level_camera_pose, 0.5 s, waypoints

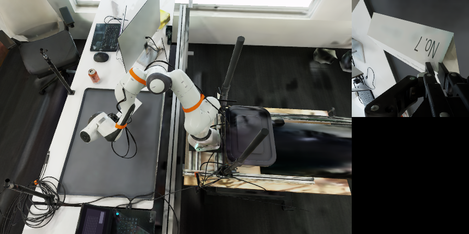R -398 1343 688, 26 71 66, -37 70 -61, 13. Camera 1481, 0 89 46, 100 0 0
R400836422526571566463570439013

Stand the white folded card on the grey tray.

R392850391506568573476572435000
